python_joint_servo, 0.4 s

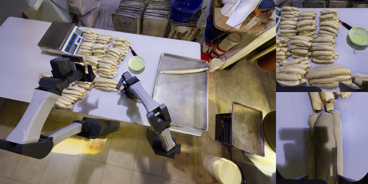R joints 44 131 111 -61 -9 -34, 322 8 43, 1 22 -97, 98 -20 -4, 66. L joints 0 73 72 -42 0 0, 339 307 231, 74 0 -68, 1 -100 0, 74. Camera 113 -75 794, 30 7 -95, 21 -98 -1
right.servo_j([0.765, 2.291, 1.944, -1.061, -0.155, -0.585])
right.gripper.move(0.066)
left.servo_j([0.008, 1.271, 1.256, -0.725, -0.001, -0.003])
left.gripper.move(0.074)

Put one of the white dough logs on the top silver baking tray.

right.servo_j([0.766, 2.305, 1.958, -1.049, -0.136, -0.583])
right.gripper.move(0.047)
